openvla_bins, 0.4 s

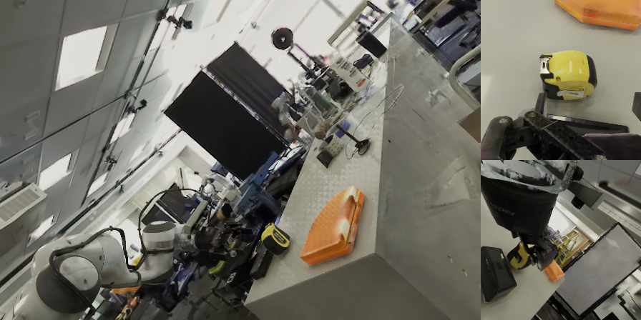R 26 248 909, 93 -4 -35, -30 47 -83, 87. Camera 345, -75 -65 -7

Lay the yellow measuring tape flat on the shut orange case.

138 127 124 130 128 128 255
